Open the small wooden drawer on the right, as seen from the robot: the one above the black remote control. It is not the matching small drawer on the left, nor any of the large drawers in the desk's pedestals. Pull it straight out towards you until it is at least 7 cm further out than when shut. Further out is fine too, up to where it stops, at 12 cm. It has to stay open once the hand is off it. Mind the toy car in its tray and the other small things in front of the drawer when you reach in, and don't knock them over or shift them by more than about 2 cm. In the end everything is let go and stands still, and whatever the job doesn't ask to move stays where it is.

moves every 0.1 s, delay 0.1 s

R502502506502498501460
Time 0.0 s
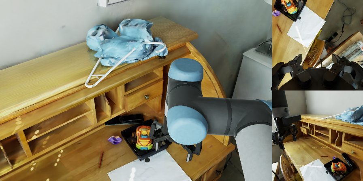C539 R527659377498600500590502457085

R503503513504496503460
R507508529508490506460
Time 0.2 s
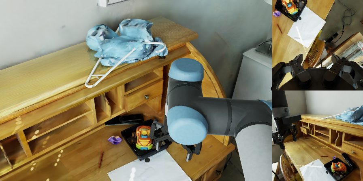C539 R527659378497600501591503459074

R510511541512485508476
R512516553516481508491
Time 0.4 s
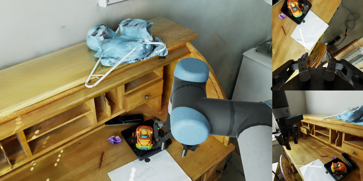C539 R528660384493600507593509465047

R512517557518480508500
R512519560519480508500
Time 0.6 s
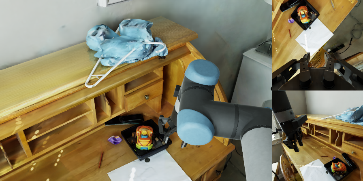C539 R531662394487598517596517478042

R512518559520480508500
R510519559521480506500
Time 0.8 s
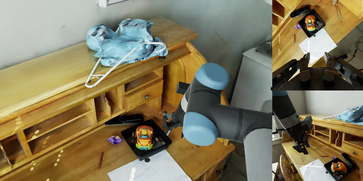C539 R533665405479594527597523493042

R508519559521481505500
R506521559522482503500
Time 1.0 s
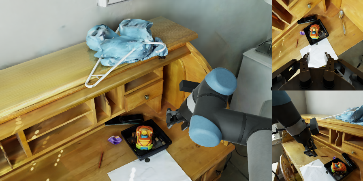C539 R535668416472589537596526509042

R505521559523483503500
R502523558524483502500
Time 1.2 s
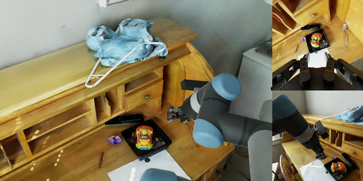C539 R536671428466582546594526524042

R500523558524484502500
R495524556524485500500
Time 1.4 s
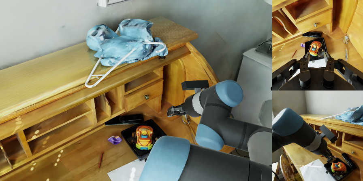C539 R537674439460574554590521538042

R492524554524487500500
R488522545521489499500
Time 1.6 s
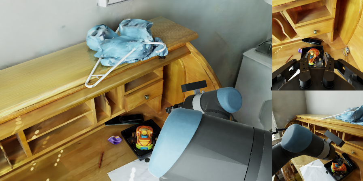C539 R536678449454565561586514549042

R486520536518492499500
R487514522512495499500
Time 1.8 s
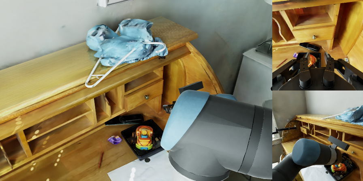C539 R534682458451556566583506556042

R490511514508497500500
R495505505503498500500
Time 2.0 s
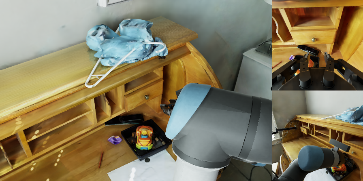C539 R532684462449551569581501559042

R497504502
R498502500
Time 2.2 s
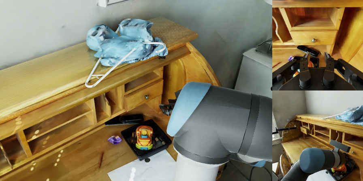C539 R532685463449550570580500560042

R499501500
hold
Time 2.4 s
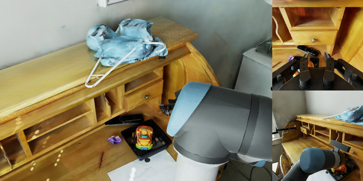C539 R531685463448550570580500560042

R499501499
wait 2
R496503502
R492506505
R483511513
R477514520
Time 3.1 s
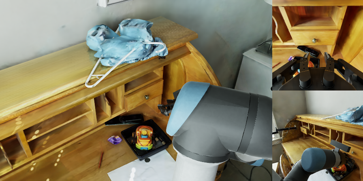C539 R529686464448550569580500560042

R473515524
R474514525
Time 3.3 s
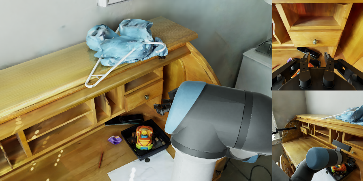C539 R524689469448550569580500560042

R477510523
R480508521500499500500
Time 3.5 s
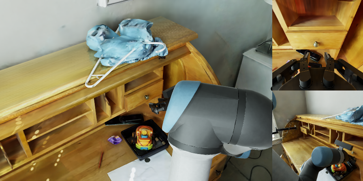C539 R519692474448550569580500560042

R484505517
R487504514
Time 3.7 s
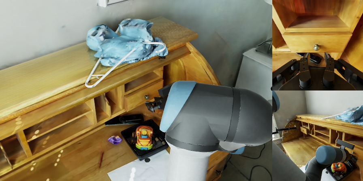C539 R517692476448550569580500560042

R492502510
R495501507
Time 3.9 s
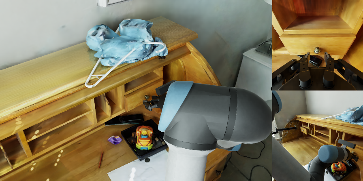C539 R515693479448550569580500560042

R498501503
R499501501
